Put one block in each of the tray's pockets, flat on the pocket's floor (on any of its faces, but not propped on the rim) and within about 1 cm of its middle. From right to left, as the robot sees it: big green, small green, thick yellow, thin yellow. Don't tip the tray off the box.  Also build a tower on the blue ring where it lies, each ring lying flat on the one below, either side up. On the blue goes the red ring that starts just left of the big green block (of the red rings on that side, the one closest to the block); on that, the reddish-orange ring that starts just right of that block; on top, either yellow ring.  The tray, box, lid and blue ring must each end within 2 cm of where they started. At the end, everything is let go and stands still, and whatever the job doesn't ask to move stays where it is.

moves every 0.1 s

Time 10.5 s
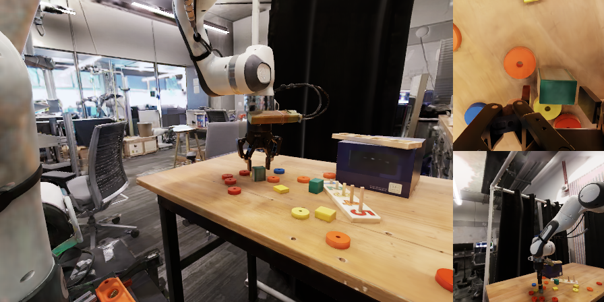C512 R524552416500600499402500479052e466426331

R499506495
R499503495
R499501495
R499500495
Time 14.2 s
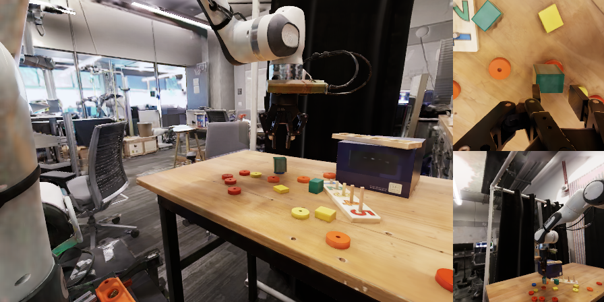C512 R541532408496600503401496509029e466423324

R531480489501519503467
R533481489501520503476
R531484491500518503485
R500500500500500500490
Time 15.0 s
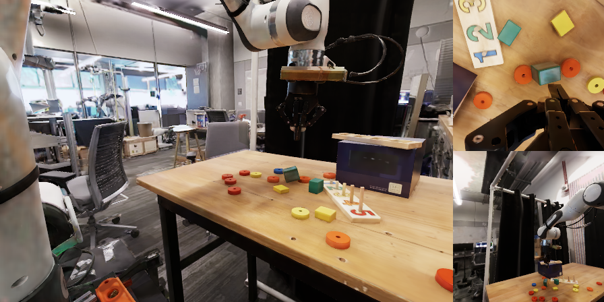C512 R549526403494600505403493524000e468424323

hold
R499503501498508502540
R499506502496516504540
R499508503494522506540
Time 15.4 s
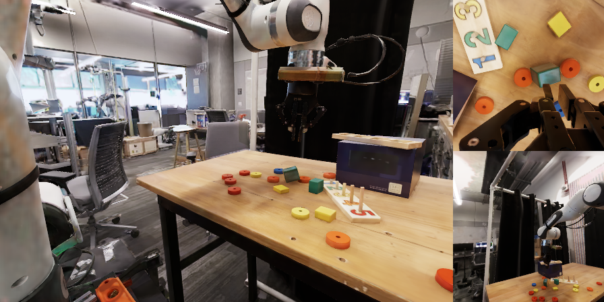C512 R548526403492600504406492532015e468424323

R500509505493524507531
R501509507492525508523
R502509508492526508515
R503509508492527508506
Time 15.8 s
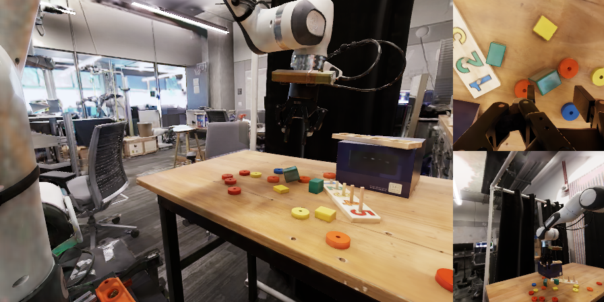C512 R547529403485599500418488555043e471427327

R503509509492527508500
R503508508492527508500
R503508508492526508500
R503508508492526508500
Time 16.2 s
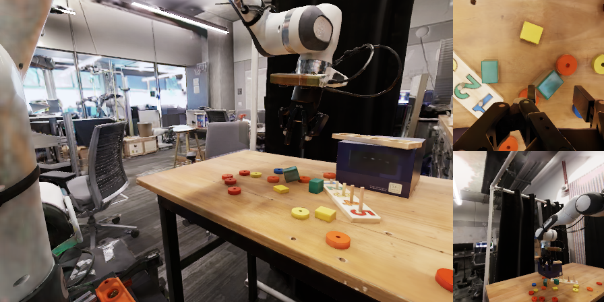C512 R547531404477597498436486576042e475430330

R503508508492526507500
R503508508492526507500
R502509508491527508500
R501509508491527508500
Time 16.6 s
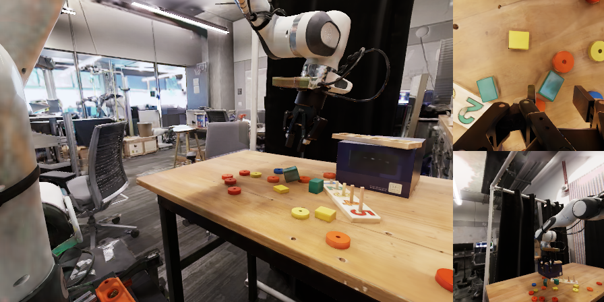C512 R547534405469595499459488591042e478434333

R502509507491527508500
R502509507491526508500
R502508507492526508500
R502508507492526508500
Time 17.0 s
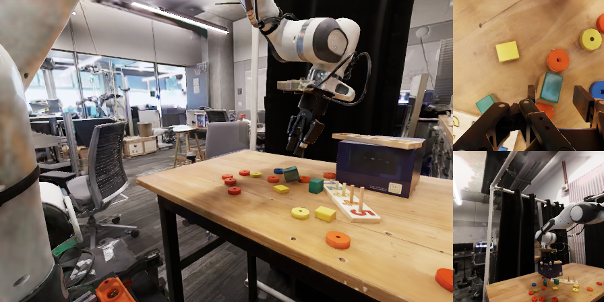C512 R547536407462592501485492599042e481438336

R502508506491526508500
R502510505493521507500
R502510505495515505500
R501511504496510504500
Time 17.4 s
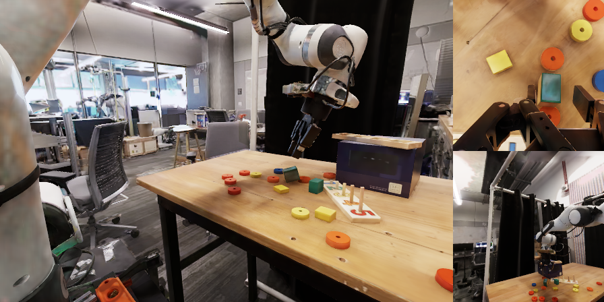C512 R547539408457590504505497600042e484440337

R501510503497507503500
R501510503497507503500
R501509503497506502500
R502506503498505502500
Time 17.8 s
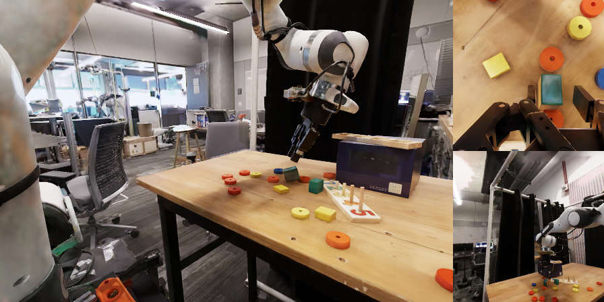C512 R547541408456590505510500600042e485442338

R502504502498503501500
R503502502
R503501502
R502501501
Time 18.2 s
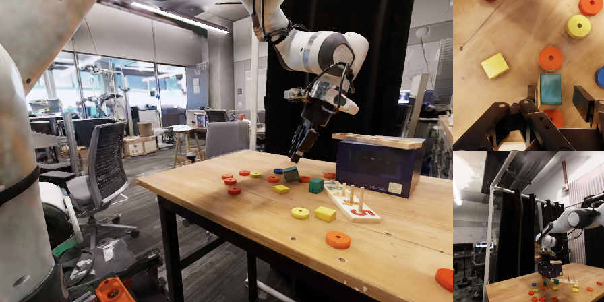C512 R547542409456590505511500599042e485442338

R502501501
hold
hold
hold
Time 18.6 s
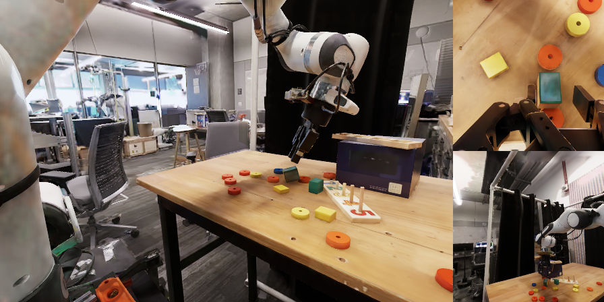C512 R548542409455589504512501599042e485443339

hold
hold
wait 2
R499508499
R499515499
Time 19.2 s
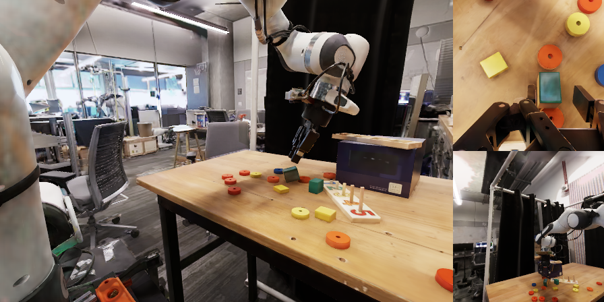C512 R548543409455589504512502599042e486444339

R500518499
R500520500
R501519501
R502516501503500499500
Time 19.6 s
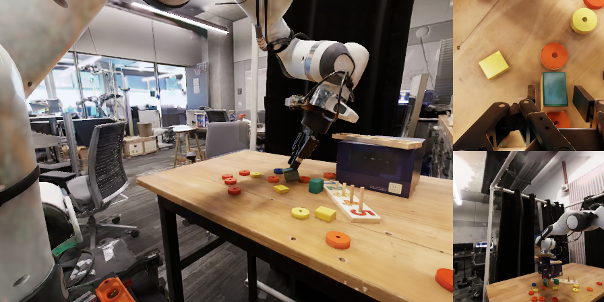C512 R547547408454589503512503599042e487446340

R502514501503500498500
R502513501503500498500
R501513501503499498500
R501513500503499498500
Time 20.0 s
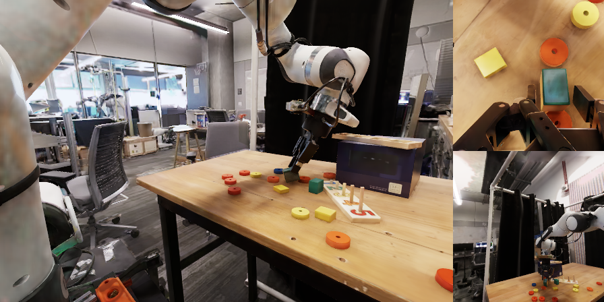C512 R548550408454589504514503599042e487447341

R500511500503499498500
R500508500503498499500
R500506500503498499500
R500504501503498498500
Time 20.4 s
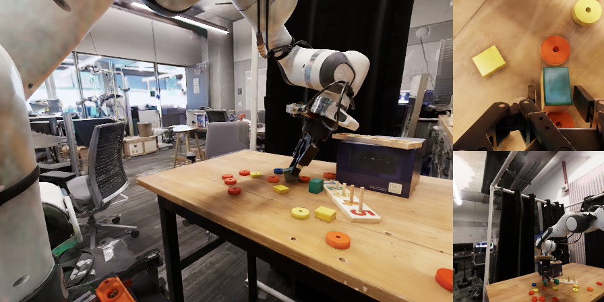C512 R548552408454589504514503599042e488447341

R500503501503498498500
R500503501503499498500
R499503500
R498501500
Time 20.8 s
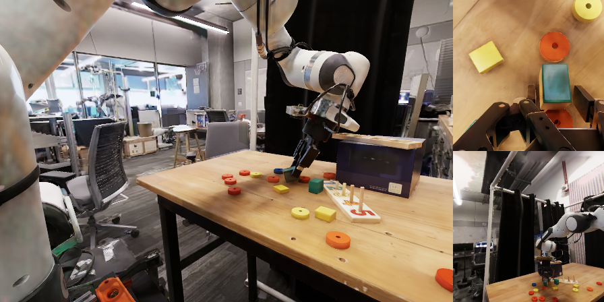C512 R548553409455589505513501599042e488447341

R497499499
R497497499
R498496499
R499496499
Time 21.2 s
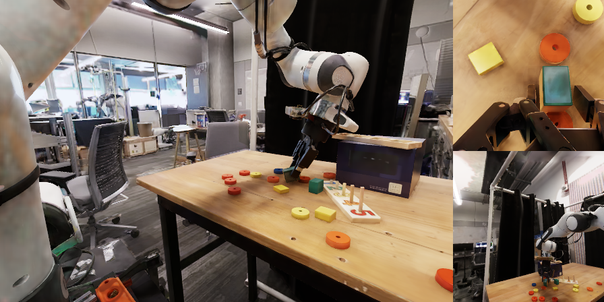C512 R548553409455589506512500599042e487446340

R500497499
hold
hold
hold
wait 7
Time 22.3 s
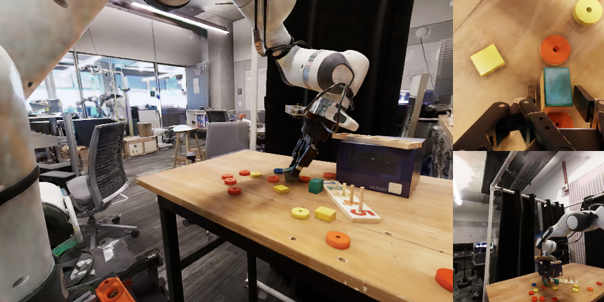C512 R547552408455589506513500599042e487446340

R501501500499500500460
R501501500499500500460
R501501500499500500460
R501501500499500500470
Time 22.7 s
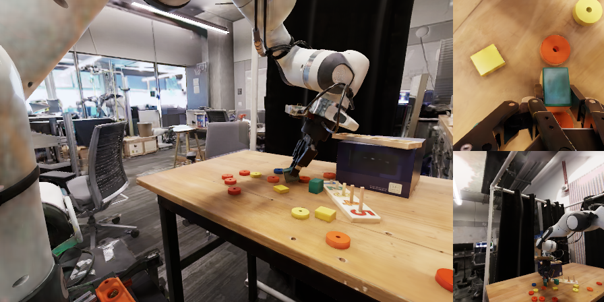C512 R547552408455589506513500599028e487446340

R501501500499500500472
R501501500499500500472
R501501500499500500472
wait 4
R500490499
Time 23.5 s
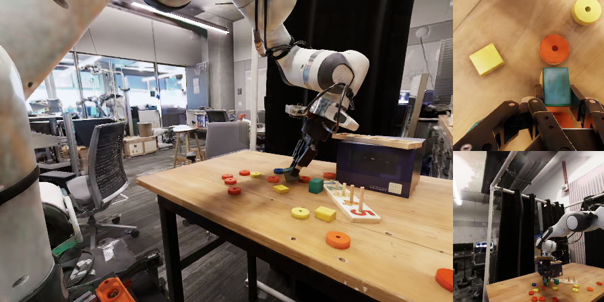C512 R548552409455589506513500599028e487446340

R500479499499499498490
R500476498498499490490
R499476496497499482490
R495478494497500476490
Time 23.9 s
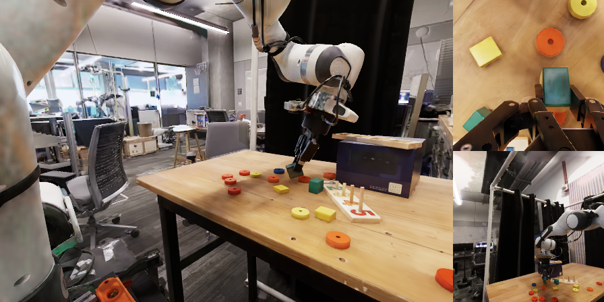C512 R551549410464593504512501599028e484443340

R490480491497500473490
R486483486497500472490
R484485481498500472490
R483488478498500472490
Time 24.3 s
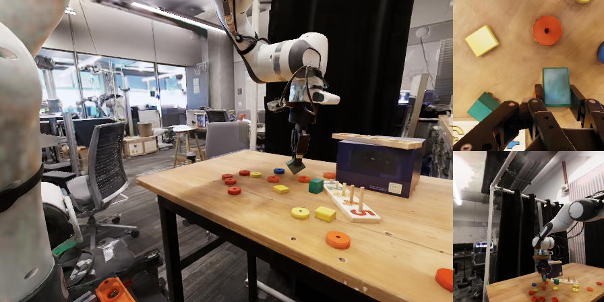C512 R551546410492600499512502599028e473434338

R483490476499500472490
R483492476499500473490
R482493477499499473490
R482495478500499474490
